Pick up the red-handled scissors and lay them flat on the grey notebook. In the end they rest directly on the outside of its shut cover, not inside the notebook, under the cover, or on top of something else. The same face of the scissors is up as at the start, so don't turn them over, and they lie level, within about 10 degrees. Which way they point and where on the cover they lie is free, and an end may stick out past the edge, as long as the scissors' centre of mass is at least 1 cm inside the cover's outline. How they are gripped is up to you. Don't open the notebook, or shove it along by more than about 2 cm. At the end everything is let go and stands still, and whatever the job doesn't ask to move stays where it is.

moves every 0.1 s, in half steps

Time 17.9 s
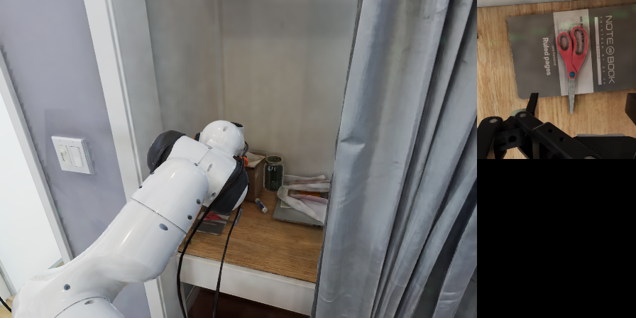C526 R478675500484598506537501593088e477576381

R499498504
hold
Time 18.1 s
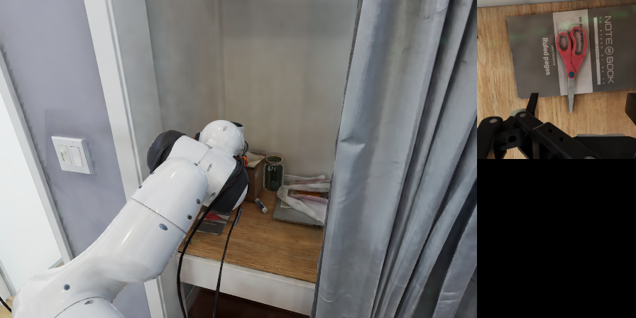C526 R478675500484598506536500593088e477576381

hold
hold
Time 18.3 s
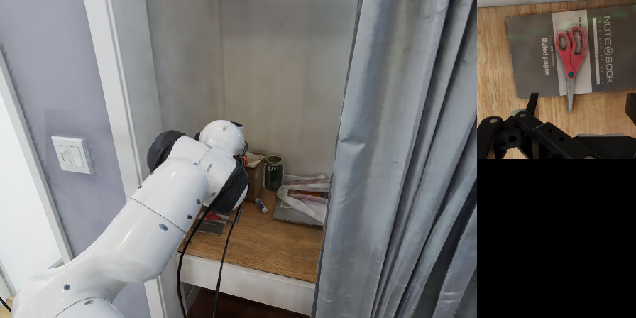C526 R478675500484598506536500593088e477576381

hold
hold
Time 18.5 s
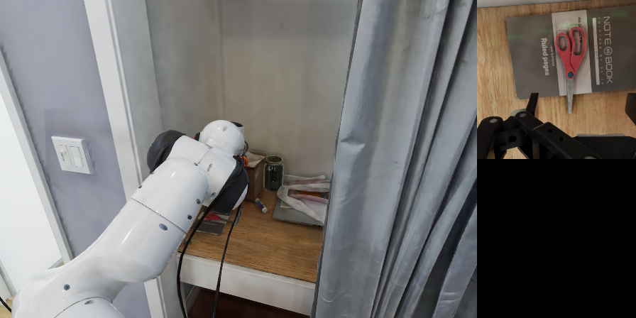C526 R478675500484598506536500593088e477576381

hold
hold
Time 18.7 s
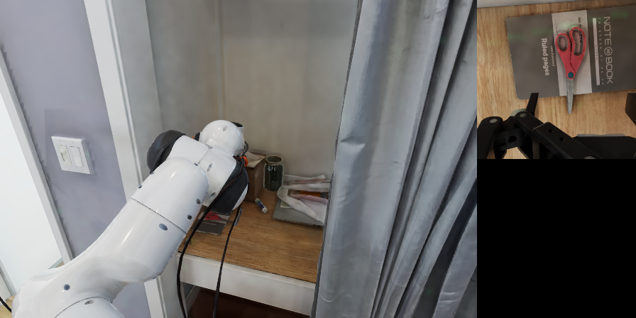C526 R478675500484598506536500593088e477576381

hold
hold
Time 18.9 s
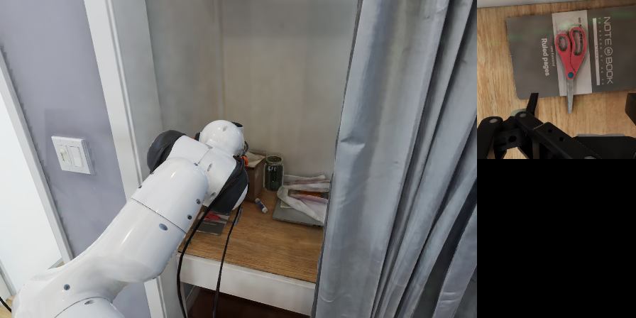C526 R478675500484598506536500593088e477576381

hold
hold
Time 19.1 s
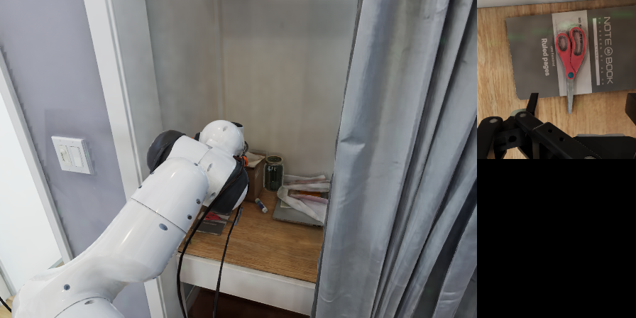C526 R478675500484598506536500593088e477576381

hold
hold
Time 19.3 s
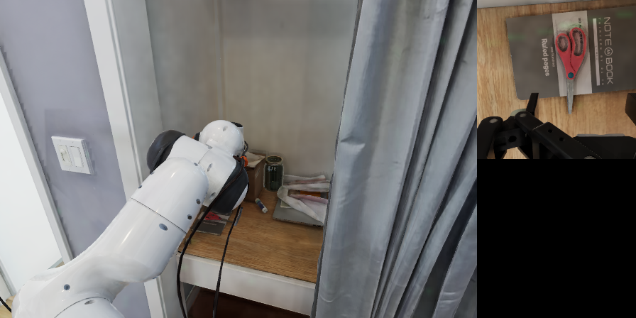C526 R478675500484598506536500593088e477576381

done
